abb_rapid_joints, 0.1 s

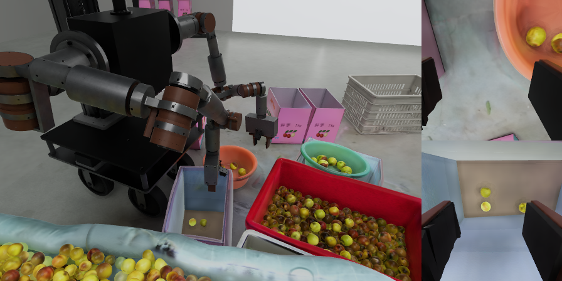R joints -10 90 142 76 -92 49 72, 448 -86 278, 0 0 -100, 35 -94 0, 45. L joints -98 -82 124 -113 -8 109 50, 528 306 234, 12 -1 -99, -98 16 -12, 56. Torso joints 11. Base. Camera 742 -724 952, -35 75 -56, 90 43 0
T_ROB_R: MoveAbsJ [-9.7,89.6,141.8,76.4,-91.8,48.9,72.0], vmax, fine, tool0;
T_ROB_R: g_MoveTo 45.5;
T_ROB_L: MoveAbsJ [-98.1,-82.4,124.3,-113.3,-7.9,109.0,50.0], vmax, fine, tool0;
T_ROB_L: g_MoveTo 55.7;
Set_torso [11.5];
Set_base [0.0,0.0,0.0];

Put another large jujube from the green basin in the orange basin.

T_ROB_R: MoveAbsJ [-8.8,89.1,142.3,76.4,-91.7,49.5,70.0], vmax, fine, tool0;
T_ROB_R: g_MoveTo 45.0;
T_ROB_L: MoveAbsJ [-99.1,-83.1,122.5,-112.7,-8.5,109.5,49.6], vmax, fine, tool0;
T_ROB_L: g_MoveTo 54.1;
